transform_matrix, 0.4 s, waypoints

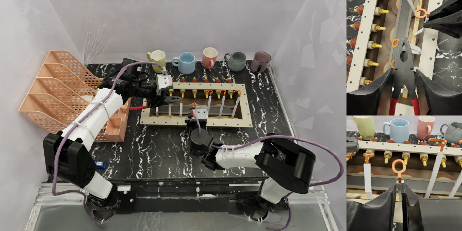R 326 -41 166, 100 0 0, 0 -100 5, 10. L 353 75 226, 21 -83 -52, -97 -13 -18, 31. Camera -94 31 847, 51 2 -86, 1 -100 -2
right matrix: 0.001 -0.005 1.000 0.326 0.045 -0.999 -0.005 -0.041 0.999 0.045 -0.001 0.166; gripper: 0.010
left matrix: -0.081 -0.974 0.209 0.353 -0.542 -0.133 -0.830 0.075 0.837 -0.181 -0.517 0.226; gripper: 0.031

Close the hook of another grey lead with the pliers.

right matrix: 0.230 -0.114 0.966 0.333 0.012 -0.993 -0.120 -0.047 0.973 0.039 -0.227 0.166; gripper: 0.000
left matrix: -0.060 -0.970 0.234 0.351 -0.582 -0.157 -0.798 0.097 0.811 -0.185 -0.555 0.223; gripper: 0.004
